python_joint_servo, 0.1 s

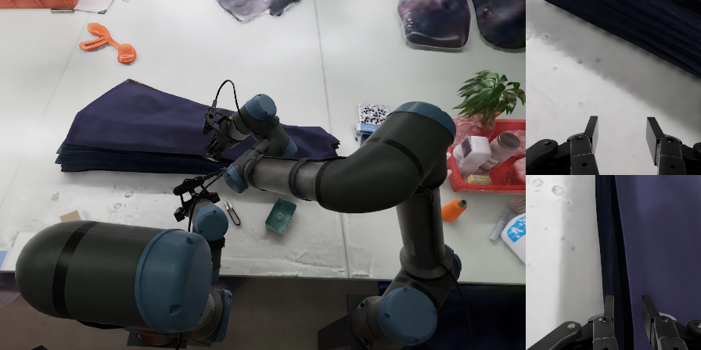R joints -39 -121 -101 -16 111 -30, 494 226 122, 5 60 -80, 100 -8 0, 26. L joints -94 -88 -163 16 113 -31, 326 255 85, 54 36 -76, 55 -83 0, 44. Camera -110 28 1009, 51 1 -86, 4 -100 1
right.servo_j([-0.687, -2.114, -1.765, -0.281, 1.930, -0.527])
right.gripper.move(0.026)
left.servo_j([-1.635, -1.543, -2.852, 0.272, 1.976, -0.542])
left.gripper.move(0.044)

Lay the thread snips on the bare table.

right.servo_j([-0.696, -2.058, -1.760, -0.345, 1.933, -0.532])
right.gripper.move(0.036)
